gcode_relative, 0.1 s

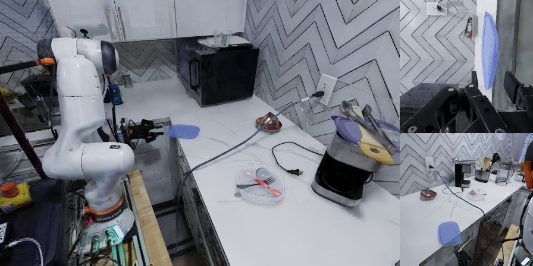R 296 308 15, 93 -36 2, 2 -3 -100, 38. Camera 109 -551 589, 35 74 -57, 90 -44 -2

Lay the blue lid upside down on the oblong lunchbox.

G91 G1 X5.5 Y-2.0 Z0.1 A0.0 B0.0 C0.0 S38.2
